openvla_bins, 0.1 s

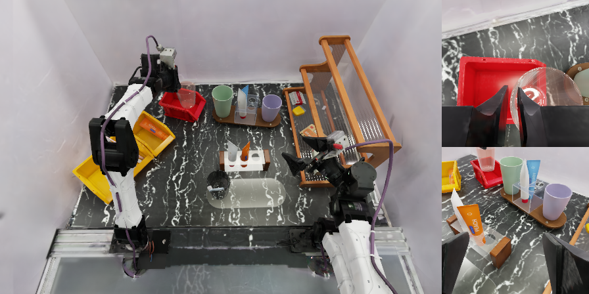R 237 -3 719, -60 -71 37, 80 -52 30, 90. L -177 -259 952, 33 -40 86, 94 18 -28, 7. Camera 849, -2 -51 -86

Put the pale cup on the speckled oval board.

128 128 128 128 128 128 254 126 130 113 130 129 129 0
